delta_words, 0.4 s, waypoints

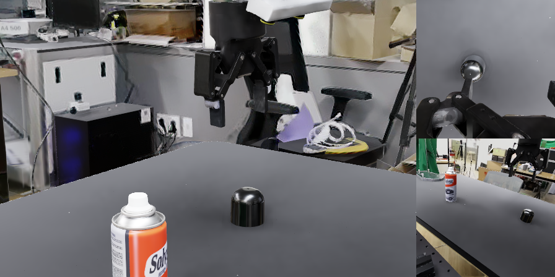R 45 178 864, 5 100 7, -68 8 -73, 87. Camera 355, 0 23 97, 100 0 0

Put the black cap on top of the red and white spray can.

R right 18 down 83 away 71 tipnear 4 tipleft 2 open 1
